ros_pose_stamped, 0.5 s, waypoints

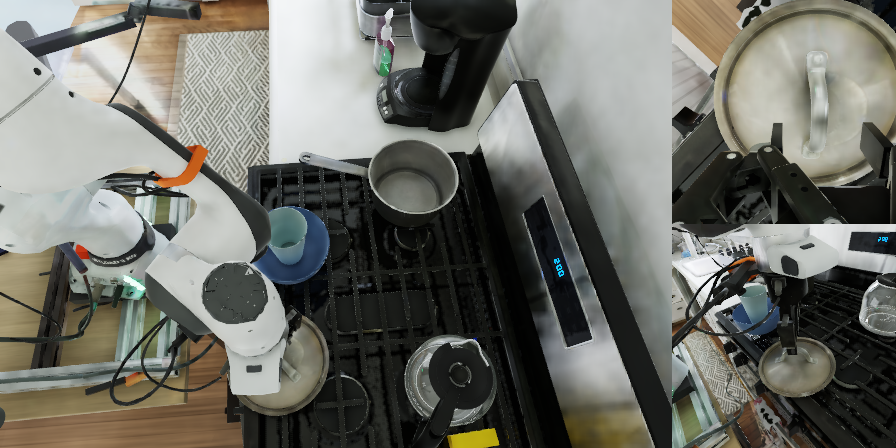R 300 -255 114, 0 -1 -100, 72 69 -1, 59. Camera 395 -406 905, 5 45 -89, 100 -9 0
pose: {position: {x: 0.2998, y: -0.2555, z: 0.1140}, orientation: {x: 0.393, y: 0.919, z: -0.006, w: 0.003}}
gripper: {position: 0.0593}

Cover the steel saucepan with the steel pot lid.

pose: {position: {x: 0.3015, y: -0.2547, z: 0.0839}, orientation: {x: 0.388, y: 0.922, z: 0.000, w: 0.001}}
gripper: {position: 0.0597}
